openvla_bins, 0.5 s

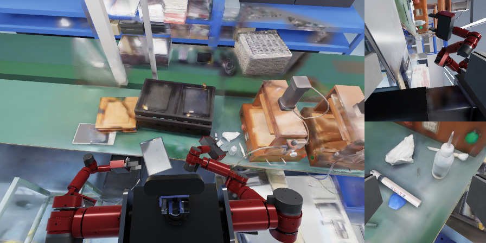R 236 157 1240, 61 3 79, 55 70 -45, 78. L -275 272 1247, 100 -9 0, -4 -44 -90, 78. Camera 1253, 0 -54 -84

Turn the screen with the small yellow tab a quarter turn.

128 128 128 128 128 128 254 122 145 150 110 115 119 254
